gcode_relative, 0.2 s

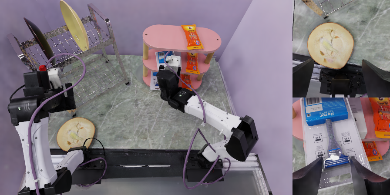R 367 -120 280, 96 -16 -22, -15 -99 4, 45. L 174 338 316, 62 11 -78, 17 -99 0, 77. Camera -172 13 941, 52 -2 -85, -1 -100 2

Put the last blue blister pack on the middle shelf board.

T1 G91 G1 X21.9 Y8.2 Z-0.7 A0.2 B-1.0 C-1.5 S26.2
T2 G91 G1 X0.0 Y0.0 Z0.0 A0.0 B0.0 C0.0 S77.4
